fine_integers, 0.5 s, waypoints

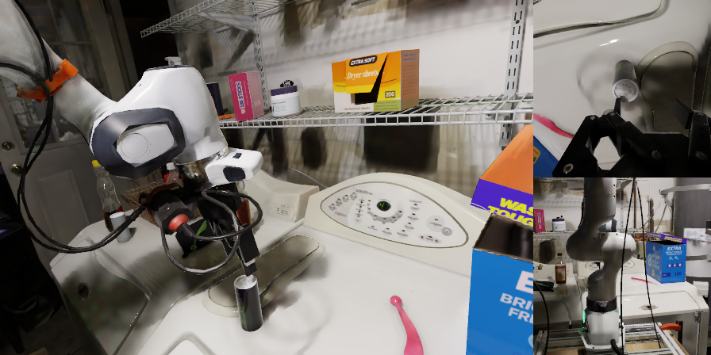R 447 -60 110, 16 -1 -99, 15 99 2, 75. Camera 202 -486 412, 58 76 -29, 76 -64 -13
44660,-6005,11023,2261,29681,58,7468

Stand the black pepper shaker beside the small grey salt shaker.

43305,-8566,10935,2392,29605,-187,7499
